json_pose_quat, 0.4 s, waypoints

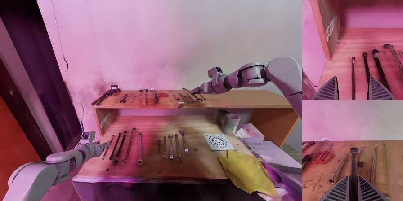R 736 -248 355, 80 32 -51, 27 -95 -18, 12. L 569 328 84, 84 0 -54, -1 -100 0, 59. Base. Camera 48 18 611, 91 1 -41, 1 -100 -1
{"right": {"position": [0.736, -0.248, 0.355], "rotation": [0.146, -0.866, -0.075, -0.473], "gripper": 0.012}, "left": {"position": [0.569, 0.328, 0.084], "rotation": [0.000, -0.879, 0.004, -0.477], "gripper": 0.059}, "base": [0.000, 0.000, 0.000]}

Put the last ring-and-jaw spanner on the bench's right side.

{"right": {"position": [0.557, -0.191, 0.341], "rotation": [0.193, -0.860, -0.251, -0.401], "gripper": 0.000}, "left": {"gripper": 0.060}, "base": [0.000, 0.000, -0.001]}
